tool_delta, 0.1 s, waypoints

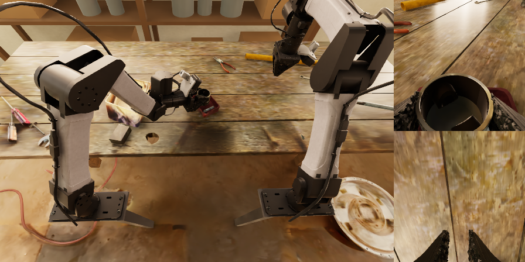R 309 417 535, 0 100 0, -8 0 -100, 18. L 30 495 489, 85 28 45, 48 -3 -88, 54. Camera 555, 1 84 54, 100 -1 0

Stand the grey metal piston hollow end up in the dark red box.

R500499500500500500499 L498499503502504502459
